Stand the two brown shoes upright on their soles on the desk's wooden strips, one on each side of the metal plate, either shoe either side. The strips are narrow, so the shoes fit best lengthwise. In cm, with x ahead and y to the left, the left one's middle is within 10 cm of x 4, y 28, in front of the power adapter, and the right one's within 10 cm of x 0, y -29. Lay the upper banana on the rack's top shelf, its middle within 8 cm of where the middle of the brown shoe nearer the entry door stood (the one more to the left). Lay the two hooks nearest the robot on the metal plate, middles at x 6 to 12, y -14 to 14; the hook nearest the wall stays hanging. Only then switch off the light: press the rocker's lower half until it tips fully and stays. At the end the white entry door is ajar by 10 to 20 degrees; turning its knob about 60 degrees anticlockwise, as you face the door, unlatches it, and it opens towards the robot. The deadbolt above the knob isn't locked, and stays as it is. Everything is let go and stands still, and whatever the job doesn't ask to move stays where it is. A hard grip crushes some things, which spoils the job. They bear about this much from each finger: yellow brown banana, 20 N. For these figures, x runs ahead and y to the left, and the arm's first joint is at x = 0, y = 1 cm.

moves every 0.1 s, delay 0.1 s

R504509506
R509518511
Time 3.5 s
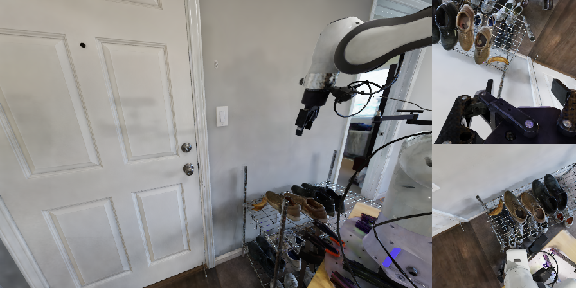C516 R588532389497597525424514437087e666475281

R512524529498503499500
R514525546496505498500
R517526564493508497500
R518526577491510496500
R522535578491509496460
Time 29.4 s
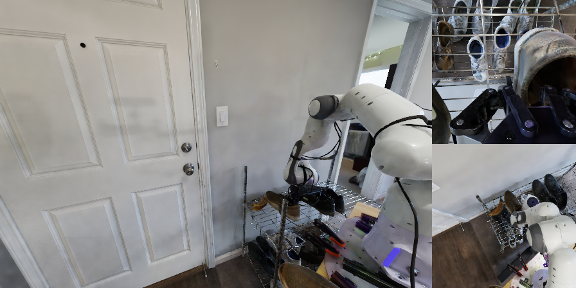C516 R626673447495600499404495473026e633507405

R508501499500501499473
R507501498500501499483
R504502497499501499491
R503502497499500499491
R503502497499500499492
R503502497
R503502497
R503502497
R503502497
R506490495
R510479492
R517458487
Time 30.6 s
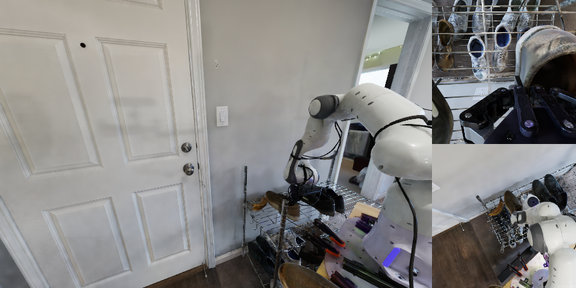C516 R628673447496600499404496473008e634504404

R522437483
R526416480500498500492
R529402476500496501492
R534397469499494501492
R538398463499493501492
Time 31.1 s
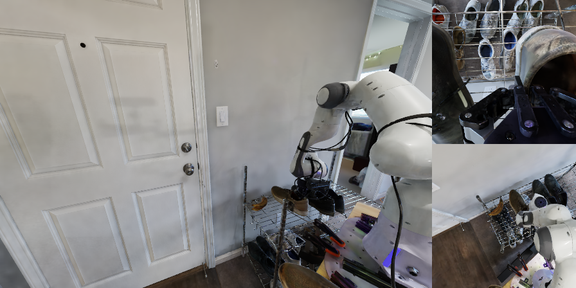C516 R640654443497600500404497474008e639490395

R540402458499492501492
R541407455499492501492
R543413452499491501492
R545418450499491501492
R548427447500490500492
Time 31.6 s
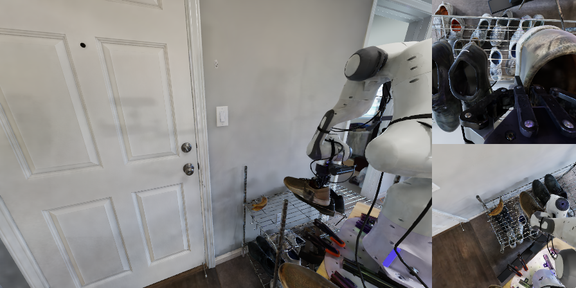C516 R659628431496600498406496467008e646468374

R550434444500490500492
R551444440501490500492
R553452438501490500492
R553461435501491500492
R552468434501491500492
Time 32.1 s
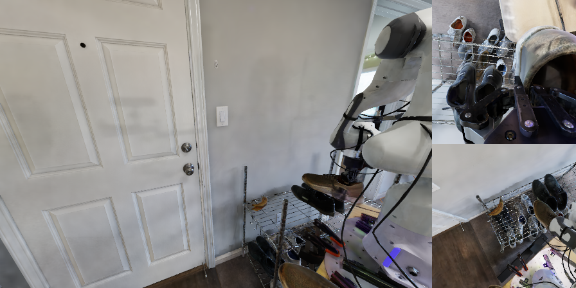C516 R682613410497600498409496458008e647458353

R549476431501491500492
R546481429501490500492
R537490432501491500492
R531497438501491500492
R519506457502493500492
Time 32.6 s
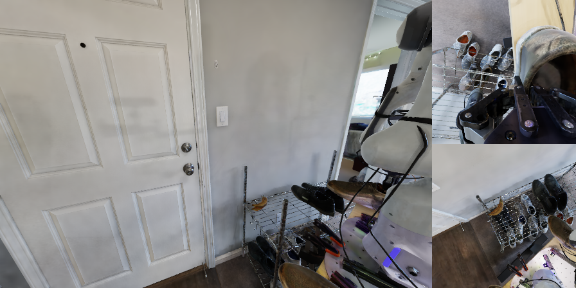C516 R700612384495600496413494451008e650455344

R511514475503494499492
R505518491503496498492
R501521500502497498492
R501514504502498499492
R500506507
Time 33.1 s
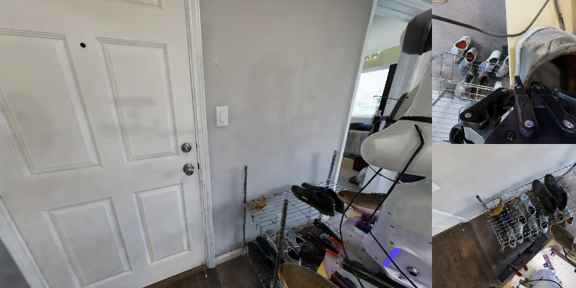C516 R703619375496600497415495448008e654457346

R500502508
R500503508
R500503508
R500503508
R500503508
R500503508
R500503508501498499540
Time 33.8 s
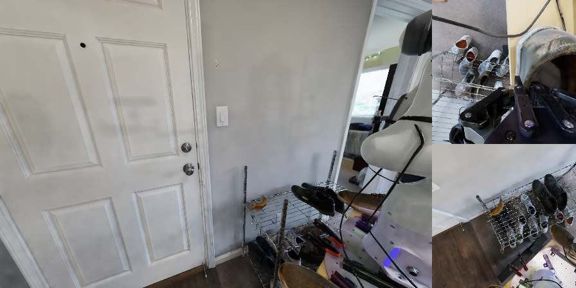C516 R703618375496600497415495448009e655457346

R500503508501498499540
R500503507501498499538
R498503506501499500529
R495503504500499501521
R495502503500499501512
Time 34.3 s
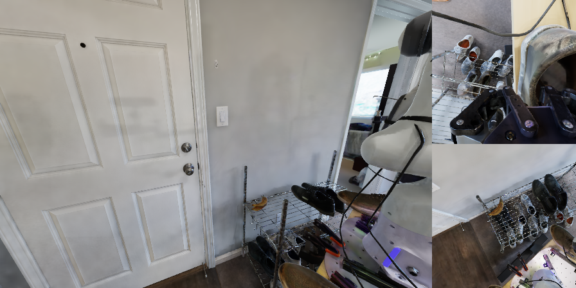C516 R704619377497600498415496447045e655457347

R496501502
R497499502
R497499502
R497499502
R497499502
R497499502
R497499502
R497499502
R497489502
R497478502
R498465503
R499453503
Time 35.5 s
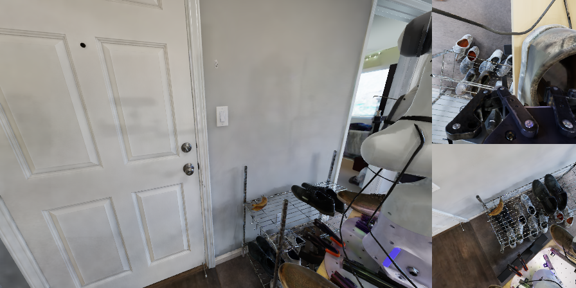C516 R704618377496600497416495446048e653457345

R500442504
R499434504
R492439510502505499500
R485446516501509499500
R469462530501515499500
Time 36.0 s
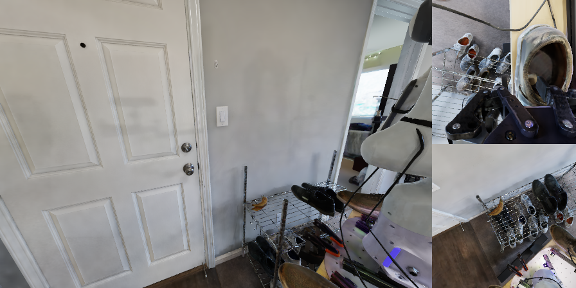C516 R703603380495600498415495448048e644453334

R455477543500520500500
R443491553499524500507
R436500557499526502507
R434507556499527502505
R436511556500528502500
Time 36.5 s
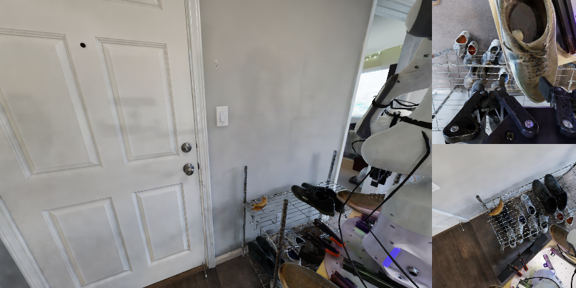C516 R684600398494600498404493472055e638453334

R439515556500528501500
R440518557500529501500
R439521555501528501500
R437523554501528501500
R435525551501527501500
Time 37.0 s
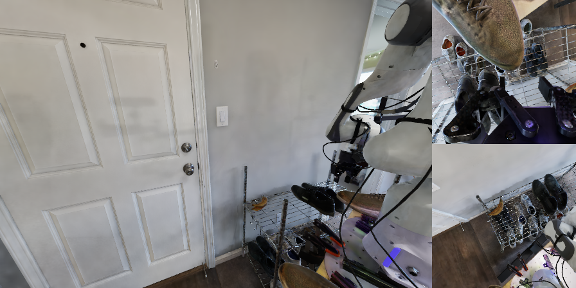C516 R659608416491600500400491504055e638455347

R433526549501527501500
R432527547501527501500
R431528546501527501500
R430530544501526502500
R430531543502526502500
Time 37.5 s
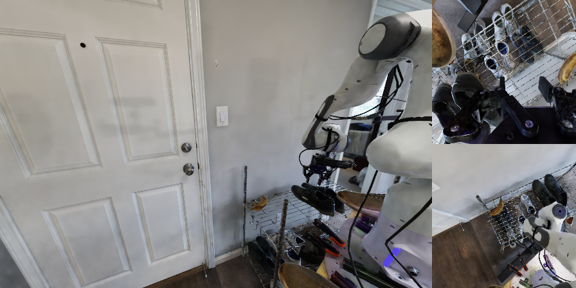C516 R631620431490599503407490537055e634462366

R429533542502525502500
R429534541502525501500
R428535541501524501500
R430536541501524501500
R432538541502523501500
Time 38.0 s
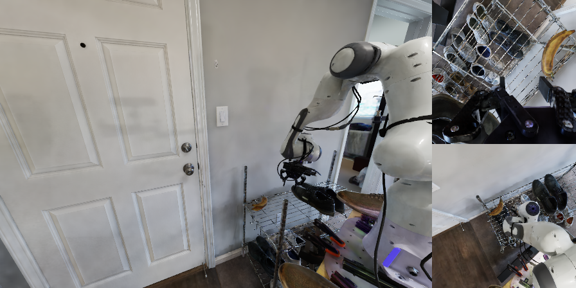C516 R606632441490599506420488558055e624473380

R435541541502522500500
R445548537502519500500
R453553535502516499500
R470550529502511499500
R484545525502507499500
